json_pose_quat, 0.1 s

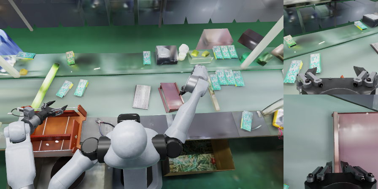R 492 -421 20, -13 33 -94, -18 92 34, 22. L 302 448 327, 76 -31 -57, -38 -93 0, 90. Camera -157 -35 1247, 48 -3 -88, -5 -100 1
{"right": {"position": [0.492, -0.421, 0.020], "rotation": [0.048, 0.098, -0.979, -0.171], "gripper": 0.022}, "left": {"position": [0.302, 0.448, 0.327], "rotation": [0.089, 0.870, -0.169, 0.454], "gripper": 0.090}}

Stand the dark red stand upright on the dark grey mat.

{"right": {"position": [0.492, -0.420, 0.020], "rotation": [0.047, 0.097, -0.979, -0.172], "gripper": 0.000}}
